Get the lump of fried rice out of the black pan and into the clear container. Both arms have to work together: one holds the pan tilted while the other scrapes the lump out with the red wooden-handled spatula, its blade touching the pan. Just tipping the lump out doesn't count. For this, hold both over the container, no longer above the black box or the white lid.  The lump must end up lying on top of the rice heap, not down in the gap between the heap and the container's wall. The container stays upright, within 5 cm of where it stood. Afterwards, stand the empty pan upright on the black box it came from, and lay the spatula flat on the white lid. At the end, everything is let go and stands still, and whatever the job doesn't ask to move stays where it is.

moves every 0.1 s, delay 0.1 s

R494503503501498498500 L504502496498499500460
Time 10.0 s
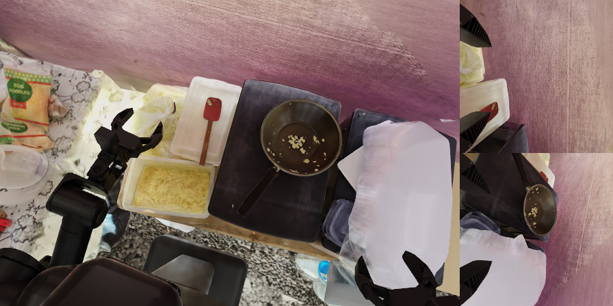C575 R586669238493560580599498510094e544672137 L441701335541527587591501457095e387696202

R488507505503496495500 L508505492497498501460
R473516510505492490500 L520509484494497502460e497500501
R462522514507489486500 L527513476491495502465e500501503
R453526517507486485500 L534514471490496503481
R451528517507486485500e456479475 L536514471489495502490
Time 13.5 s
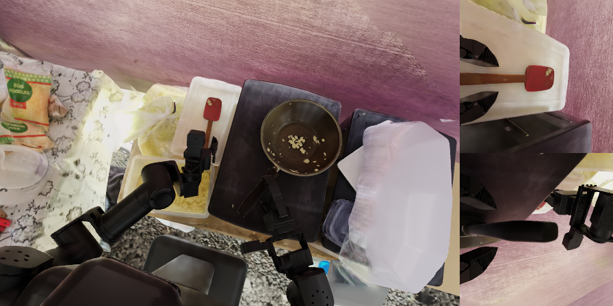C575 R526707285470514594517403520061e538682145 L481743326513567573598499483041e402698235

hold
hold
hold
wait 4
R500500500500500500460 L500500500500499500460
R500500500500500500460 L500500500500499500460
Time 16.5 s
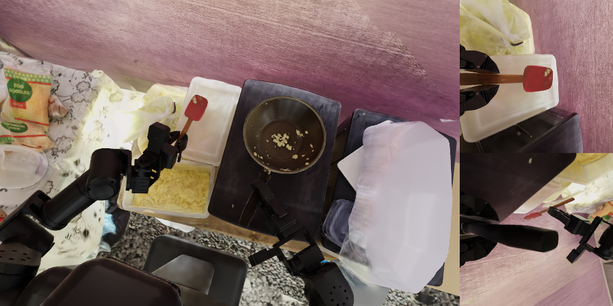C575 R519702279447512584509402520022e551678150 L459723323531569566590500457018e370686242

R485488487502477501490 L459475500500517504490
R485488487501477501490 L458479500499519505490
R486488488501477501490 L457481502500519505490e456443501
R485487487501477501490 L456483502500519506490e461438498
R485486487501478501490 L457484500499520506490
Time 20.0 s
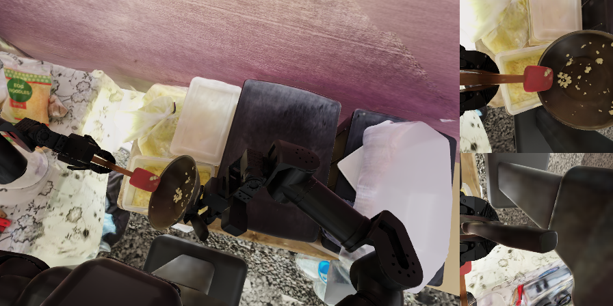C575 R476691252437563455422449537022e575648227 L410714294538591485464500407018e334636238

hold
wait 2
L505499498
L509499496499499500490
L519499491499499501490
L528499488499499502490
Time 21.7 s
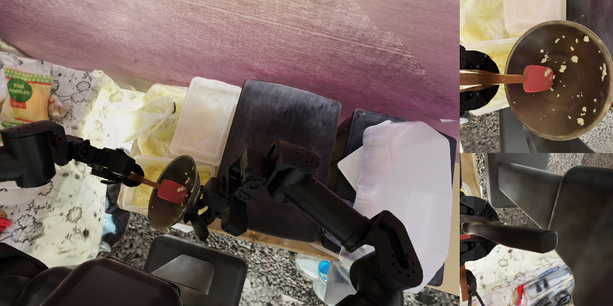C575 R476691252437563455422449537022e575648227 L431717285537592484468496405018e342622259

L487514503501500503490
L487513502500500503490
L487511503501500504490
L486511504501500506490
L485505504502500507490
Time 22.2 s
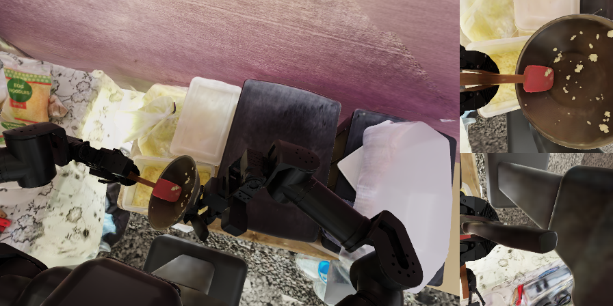C575 R476691252437563455422449537022e575648227 L425724286532594485468496405018e342623258

L483501506502500507490
L482498506502500505490
L481498507502500505490
L482498506501500504490
L482498507501500504490
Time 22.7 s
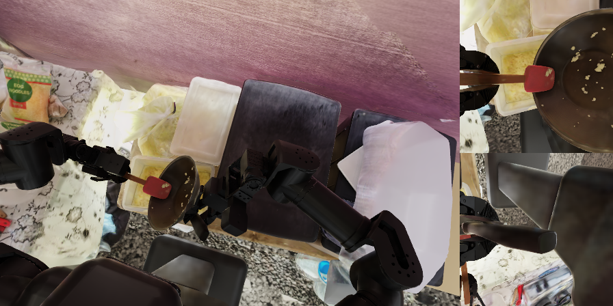C575 R476691252437563455422449537022e575648227 L417724289522597488467496406018e340624256

L484499506
L485500506
L486501506
L486501506
L486501506
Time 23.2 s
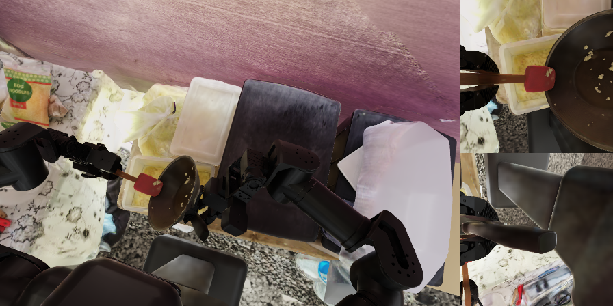C575 R476691252437563455423449537022e575648227 L410723291520597489467496406018e337629249

L486501505
L485498506
L484496507
L481490510500499498490
L478484510
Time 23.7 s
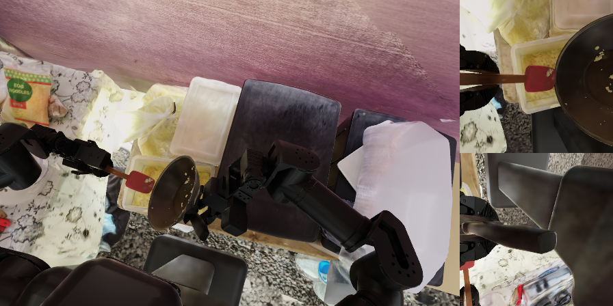C575 R476691252437563455423449537022e575648227 L403722293520597488467495406018e335635242

L481487510500498498490
L488491507
L493496503
L497499502
hold
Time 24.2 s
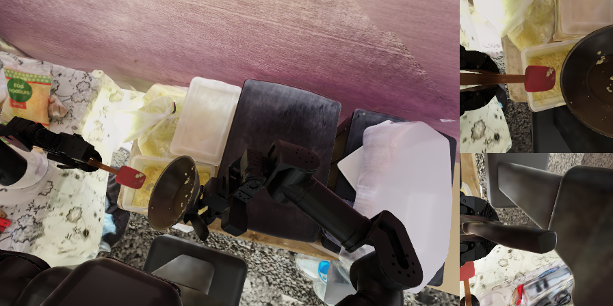C575 R476691252437563455423449537022e575648227 L397717296523597488468496405018e334640234

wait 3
L494495503
L490491505
R503498499501500503490 L482482512
R507497498503500507490 L476476516501498499490
R515496495506501513490 L483476523502493498490
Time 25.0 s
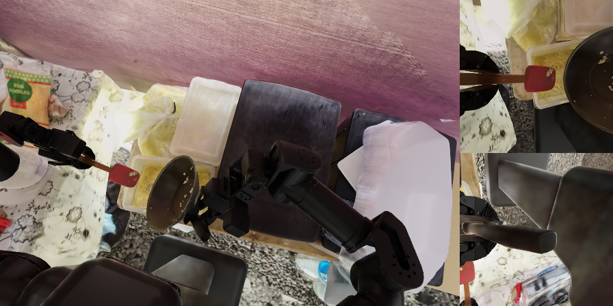C575 R476690252435561455424446536022e576649226 L391713298522597487468495406018e334641233

R521494492507502518490 L493479524503490497490
R524493491508503520490 L510485525503487495490
R525494492509503521490 L521491526504483494490
R524496497509506519490 L531497525504481494490
R523499502508509517490 L537499524504480494490
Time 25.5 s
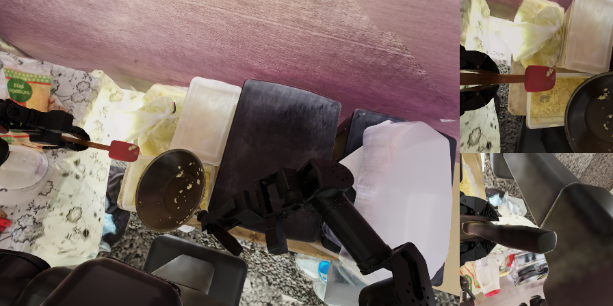C575 R487686248416542466448419527022e581653212 L394705311532595499491502400018e335639237

R522503509508513514490 L538499524504480494490
R520506514507517512490 L537499525504480494490
R519510520506521509490 L535501523503482494490
R511506513503513505490 L517501514502489498490
R511506513503514505490 L518504514502487498490
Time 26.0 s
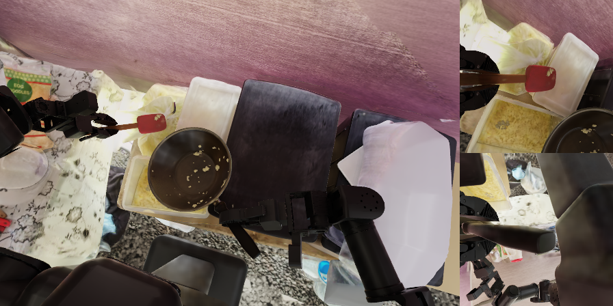C575 R497689254404527494472407525022e581660195 L413705323541589518526507404018e339623252

R513509519506519507490 L533509516503482495490
R518513524506523507490 L540512516504482495490
R518511522505523507490 L541519509502482494490
R517508521505523507490 L543523506502482494490
R517508519504524505490 L545525504502483494490
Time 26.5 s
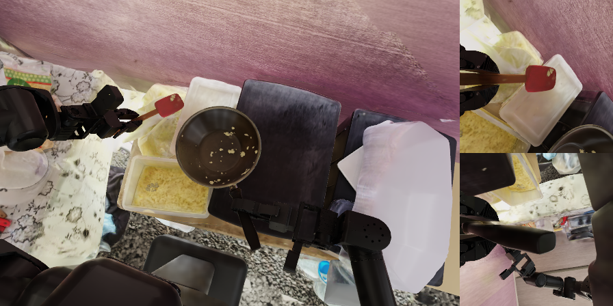C575 R505695265406516530491403522022e578665179 L431710331541583537556509418018e349613267

R517507518503524504490e480512458 L547526502502484494490
R516506516502524502490e477512458 L546527503502483494490
R516504516501524502490 L547527502502483494490
R517503515500524501490 L547527502502483494490
R516503514500524500490 L547526502502483494490
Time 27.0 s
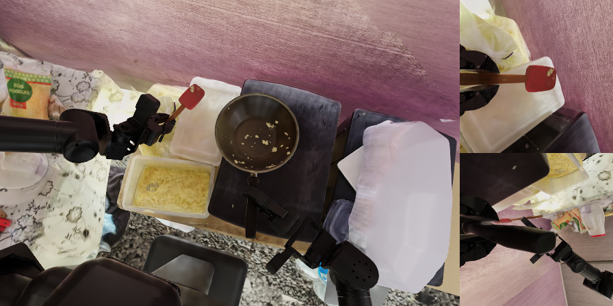C575 R513698274425510565503402519022e570669161 L452720335536577553579506439018e366619283

R516503514500525500490 L541526502502486495490
R515501514501525501490 L535526502502489496490
R513503513501522501490 L525526503501492497490
R512504512501519500490 L520526503500494498490
R508508510500515500490 L511523504500497499490
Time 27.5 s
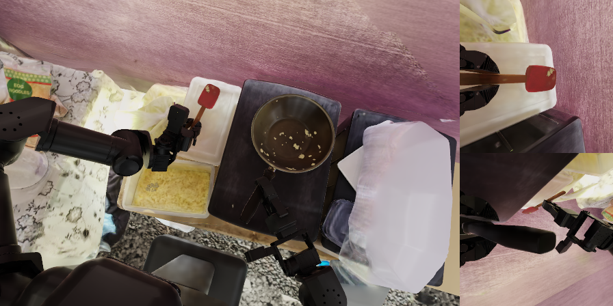C575 R524701283463510592512402516022e549676145 L472733337528572564591501460018e388636291

R504510507500511501490 L508520503
R501512504500506500490 L503516503
R499513502 L503513501
R499509501 L501508501
R499505501 L501505500
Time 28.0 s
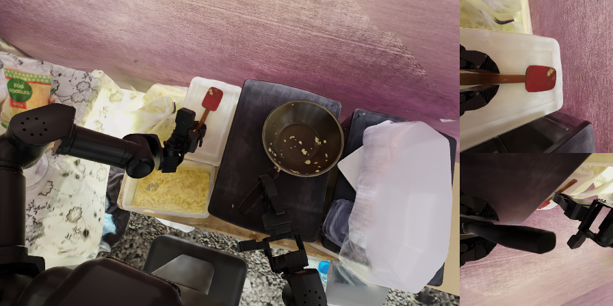C575 R526706285476511596514402514022e540680144 L475742338527572564592500461018e393643291

R498504500
R498503500
R498503500
R498503500
R498503499
R498503499
R498502499
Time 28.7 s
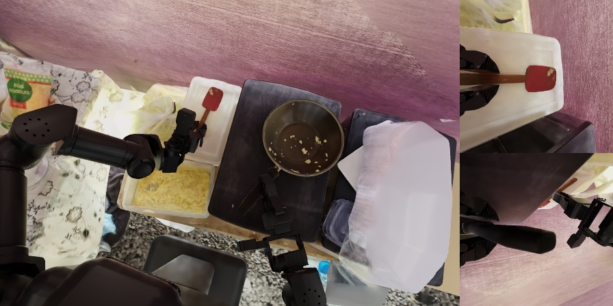C575 R527707285476510597514402513022e540681145 L475743338527572564592500461018e394643291

R499502499
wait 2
R499501500500501500540 L500500500500500500525
R499501500500501500540 L500500500500500500525
R500500500500500501536 L499500500500500500522
R501500500500500500518 L499500500500500500509
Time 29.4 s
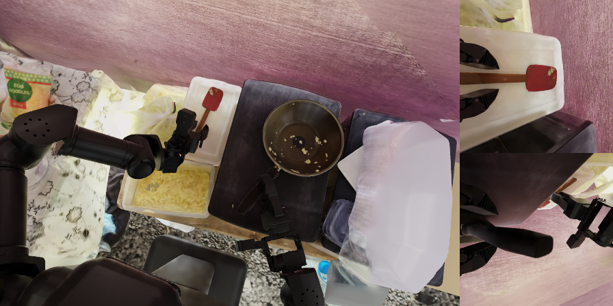C575 R526707285476510597514402513044e539681144 L475743338527572564592500461032e394644291

R501500500500500500506
hold
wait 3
R502499495 L500495500
R503499491 L500492499
R504498480 L497481498
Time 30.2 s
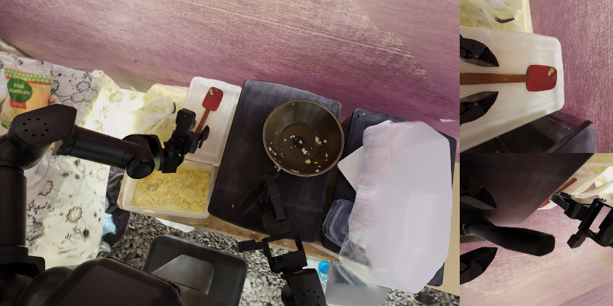C575 R526707285476510597514402513062e540681144 L475742338527572564592500461041e394643291

R506497472 L495472497
R507498467 L491463498
R508497466 L488459498
R507497466 L485457499
R507498467 L483457498
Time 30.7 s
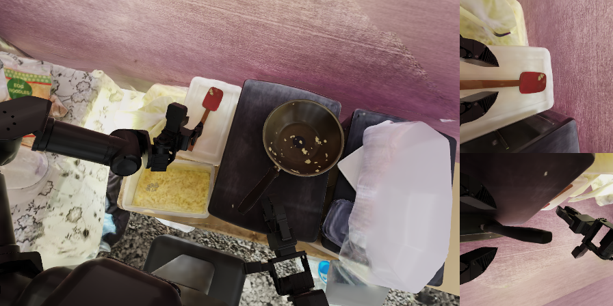C575 R530706270476509597514402513062e540670133 L470727336527572564592500461041e385633291

R505499476 L487468499
R504500484 L492478500
R501499493 L496490499
R500499498 L499496500
hold
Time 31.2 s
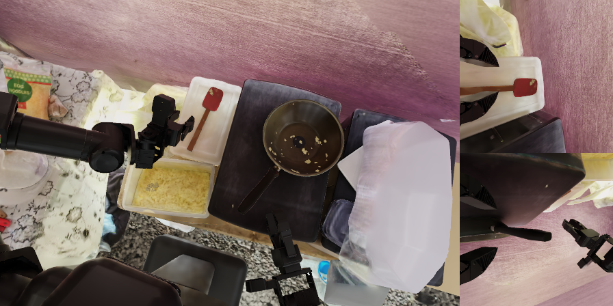C575 R532705261477510597514402513062e539663127 L465715336528572564592500461041e376625288

hold
hold
hold
hold
hold
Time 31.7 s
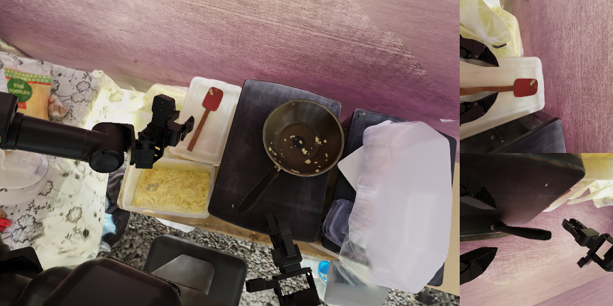C575 R532705261476510597514402513062e539663127 L465715336527572564592500461041e376625288

hold
hold
hold
hold
hold
